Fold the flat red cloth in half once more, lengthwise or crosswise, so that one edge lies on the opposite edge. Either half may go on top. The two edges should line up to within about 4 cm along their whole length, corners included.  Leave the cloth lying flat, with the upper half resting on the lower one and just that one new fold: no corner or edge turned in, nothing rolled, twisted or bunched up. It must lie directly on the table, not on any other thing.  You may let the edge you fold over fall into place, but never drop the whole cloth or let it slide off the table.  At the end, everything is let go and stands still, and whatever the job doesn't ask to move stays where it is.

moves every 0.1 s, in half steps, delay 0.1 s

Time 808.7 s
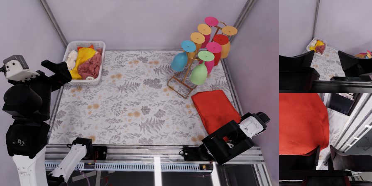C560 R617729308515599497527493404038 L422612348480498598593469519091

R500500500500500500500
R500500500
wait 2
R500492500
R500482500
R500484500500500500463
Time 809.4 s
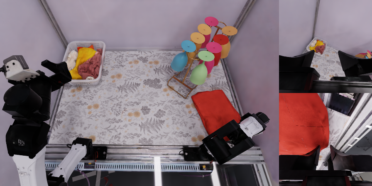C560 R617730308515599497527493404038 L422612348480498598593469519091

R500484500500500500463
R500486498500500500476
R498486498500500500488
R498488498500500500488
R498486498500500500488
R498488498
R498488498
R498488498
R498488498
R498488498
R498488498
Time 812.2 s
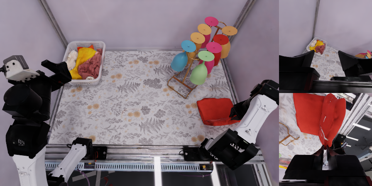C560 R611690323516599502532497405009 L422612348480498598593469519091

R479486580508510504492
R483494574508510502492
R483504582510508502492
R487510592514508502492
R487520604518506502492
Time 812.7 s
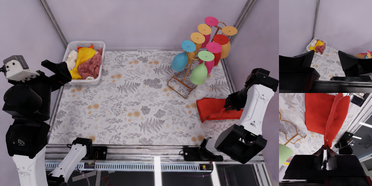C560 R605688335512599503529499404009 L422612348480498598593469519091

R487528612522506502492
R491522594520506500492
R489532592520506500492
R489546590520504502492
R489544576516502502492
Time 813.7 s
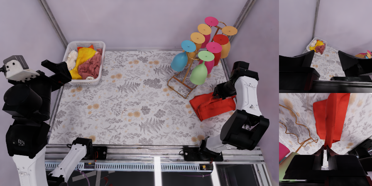C560 R601699357511598514527511404009 L422612348480498598593469519091

R493532544508500500492
R494536540506500500492
R494536538
R494534532
R494530532
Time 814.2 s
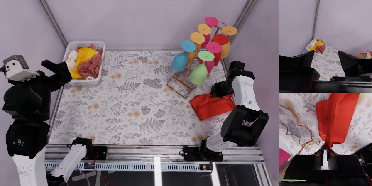C560 R600704362510598516526513404009 L422612348480498598593469519091

R494530530
R496530530
R496528524
R498524520
R498522514
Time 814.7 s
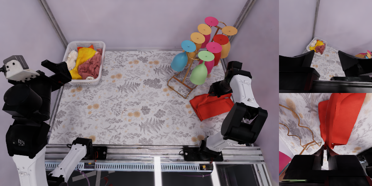C560 R599706365509598518526515404009 L422612348480498598593469519091

R498520512
R498520512
R498520512
R498520512
R498520512
R498518510
R500514504
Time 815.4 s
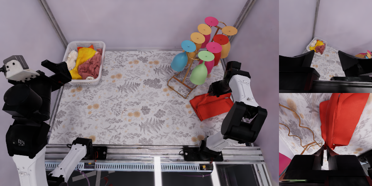C560 R599708366509598519526516405009 L422612348480498598593469519091

R502508496
R502508494
R502506492
R502506492
R502506492
R502506492
R502506492
R502506492
R502506492
R502506492
R502504492
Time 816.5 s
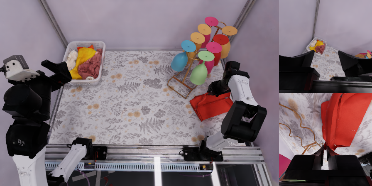C560 R599708368509598520526517405009 L422612348480498598593469519091

R502504492
R502504492
R502504492
R502504492
R502504492
R500504498496500498515
R498504506496500498515
R498480506496500498514
R496456504
R504416488500500500508
R506386476504500500507
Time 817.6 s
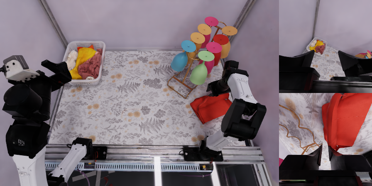C560 R599709368510598517526513404023 L422612348480498598593469519091

R507370450506500502525
R509358426508502502520
R511360402510504502540
R505368392510502504526
R497388394508500506535
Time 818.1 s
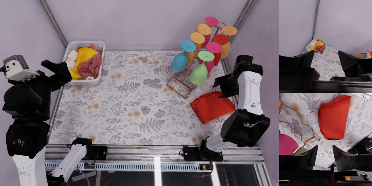C560 R603689357513598515526511404066 L422612348480498598593469519091

R491402402506496508517
R485430436508496508512
R480452466508494508500
R478466490512496508500
R482470502514498506500
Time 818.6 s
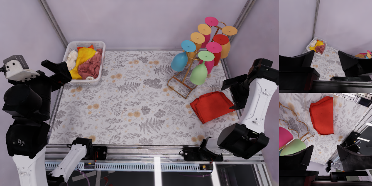C560 R605679342513598512526509404091 L422612348480498598593469519091

R486470508516500504500
R486468510516500504500
R486468510516500504500
R488468510516500504500
R488468512518500504500
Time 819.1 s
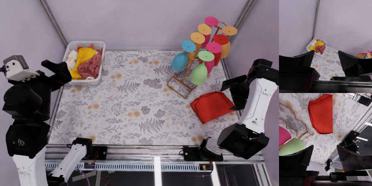C560 R604679341512599511527508404091 L422612348480498598593469519091

R488468512518500504500
R488468514518502504500
R488468514518502504500
R488468514518502504500
R488468514518502504500
R488468514518502504500
R488468514518502504500
R490470512516502502500
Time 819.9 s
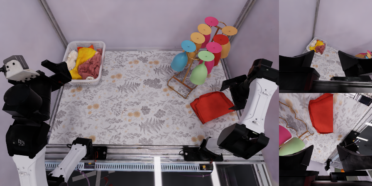C560 R603678342510599512527509404091 L422612348480498598593469519091

R492478508512502500500
R496488504508502500500
R498496502
hold
hold
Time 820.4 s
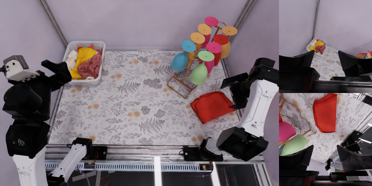C560 R602675342510598518528515405091 L422612348480498598593469519091

hold
hold
hold
hold
hold
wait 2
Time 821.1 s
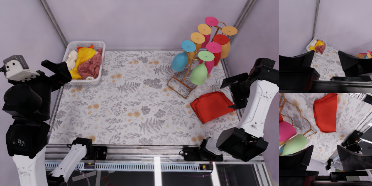C560 R602675342510598519527515405091 L422612348480498598593469519091

hold
hold
hold
hold
hold
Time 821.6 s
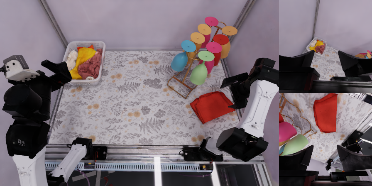C560 R602675343510598519527516405091 L422612348480498598593469519091

done
